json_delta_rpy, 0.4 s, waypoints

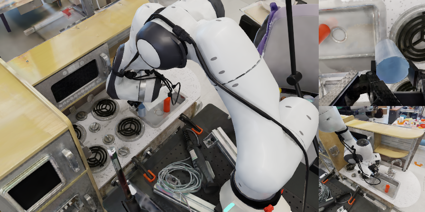R 568 -81 96, 18 -1 -98, 2 100 -1, 48. Camera -54 425 1077, 45 -45 -78, -71 -71 0

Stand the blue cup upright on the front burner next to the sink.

{"arm": {"position": {"x": -25.5, "y": 49.4, "z": 10.0}, "rotation": {"roll": 0.2, "pitch": 0.3, "yaw": -1.4}, "grip": 0.09}}
